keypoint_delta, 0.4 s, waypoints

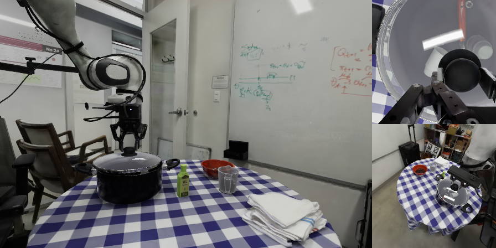R -213 168 678, -1 100 -2, 86 1 51, 46. Camera 338, 0 10 99, 100 -3 0

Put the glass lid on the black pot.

R504512505536501523465499481
